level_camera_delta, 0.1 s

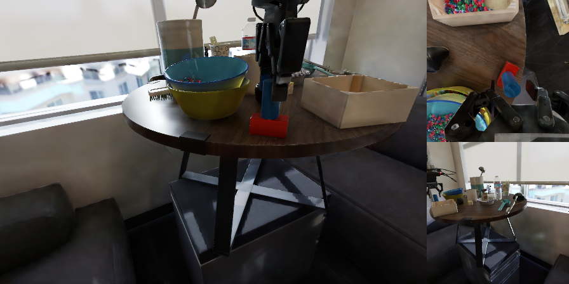R 89 88 329, 0 100 0, 6 0 -100, 64. Camera 162, -2 47 88, 100 5 0

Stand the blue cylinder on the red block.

R500462500500500500499
